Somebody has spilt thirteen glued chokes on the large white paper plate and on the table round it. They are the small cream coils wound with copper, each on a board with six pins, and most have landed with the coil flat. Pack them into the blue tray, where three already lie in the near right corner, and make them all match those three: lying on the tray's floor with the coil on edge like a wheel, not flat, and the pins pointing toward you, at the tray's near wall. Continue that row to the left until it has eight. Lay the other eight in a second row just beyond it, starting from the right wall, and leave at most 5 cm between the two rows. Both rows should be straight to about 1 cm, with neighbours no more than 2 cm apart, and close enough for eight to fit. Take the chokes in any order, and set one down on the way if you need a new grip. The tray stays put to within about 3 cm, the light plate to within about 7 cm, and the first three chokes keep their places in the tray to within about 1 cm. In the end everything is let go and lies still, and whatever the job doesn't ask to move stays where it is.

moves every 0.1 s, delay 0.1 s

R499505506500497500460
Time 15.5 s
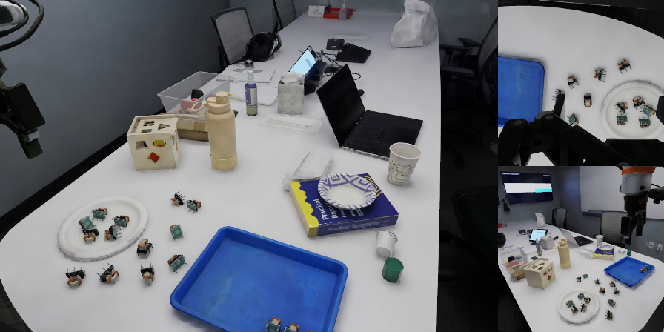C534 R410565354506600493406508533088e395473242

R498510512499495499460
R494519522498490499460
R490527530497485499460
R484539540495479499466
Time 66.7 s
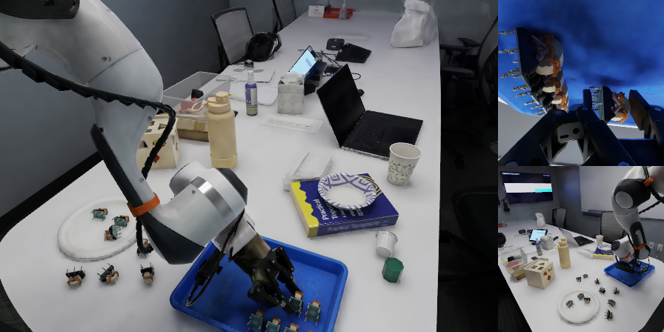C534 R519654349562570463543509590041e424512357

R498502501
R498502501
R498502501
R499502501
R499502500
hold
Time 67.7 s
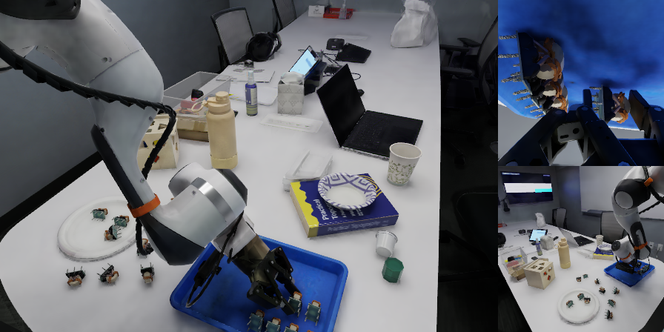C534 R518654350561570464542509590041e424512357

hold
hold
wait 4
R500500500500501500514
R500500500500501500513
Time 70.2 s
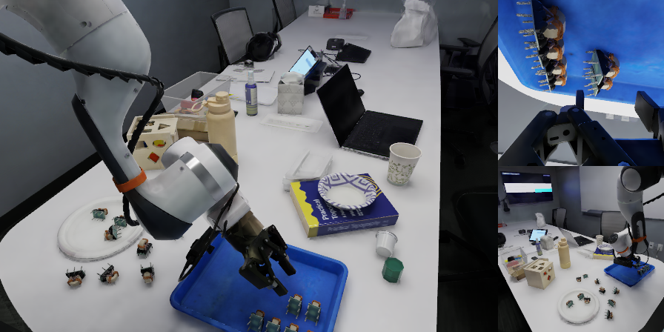C534 R513640355561571465534516593056e422496348

R437468500476458515513
R428471500472451516500
R421474500469446515500
R417477501467442515500
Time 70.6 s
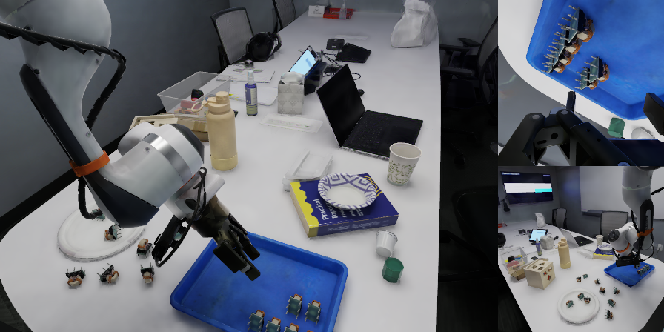C534 R494633358563573475487541590069e415484339

R416482502466441512500
R416486503465439510500
R416490504464439507500
R417494504464438504500
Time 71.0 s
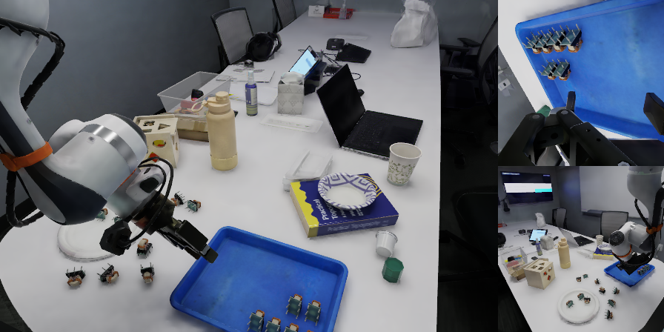C534 R472630361565575488442560555069e409476330

R419498505463438501500
R420502505463438498500
R421508505462440495500
R422514505461440493500
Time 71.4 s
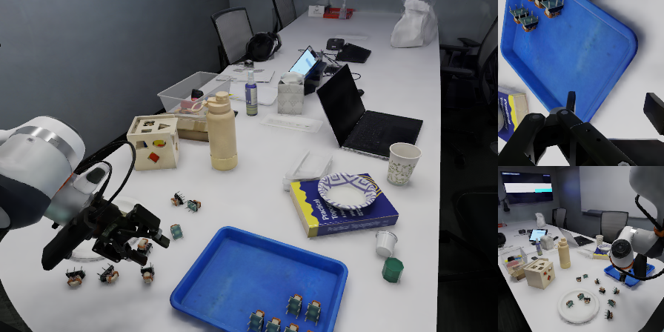C534 R446630365566575502426566487069e401473325

R422519506461441489500
R423524508461442487500
R425528509462445484500e451527519
R427530510464447483500e451531520
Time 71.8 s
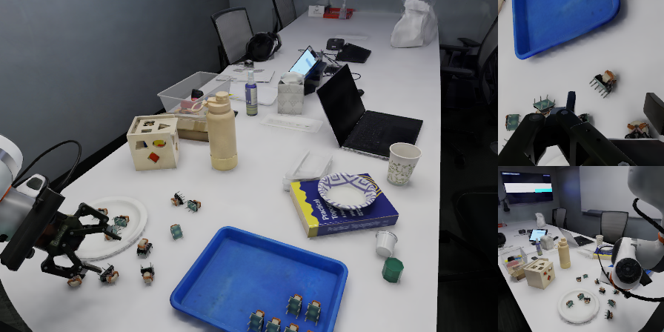C534 R418634368567572518465552422069e389476325

R435530508468454483500
R443528506472460484500
R455523501479469488500
R463518497483476492500
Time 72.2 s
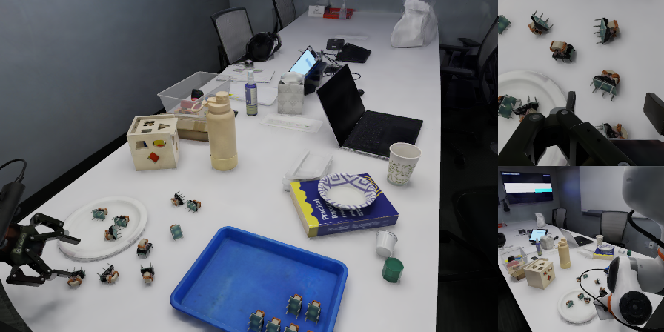C534 R398640370567569528511528405069e379481327

R479513495489485495500
R491509496493492496500
R499507497496497497500
R502507497497498498500
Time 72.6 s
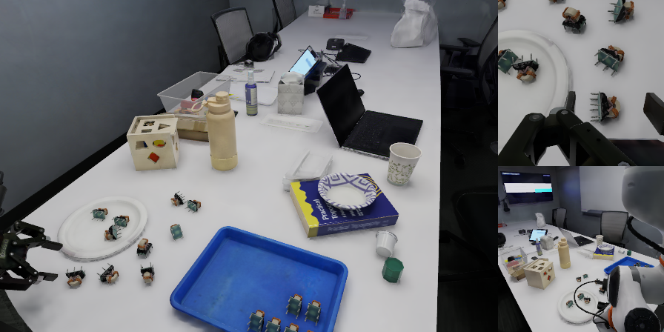C534 R392641370565570531522521405069e376483328

R502507496498499498500
R502507496498499498500
R501507496
R501505498
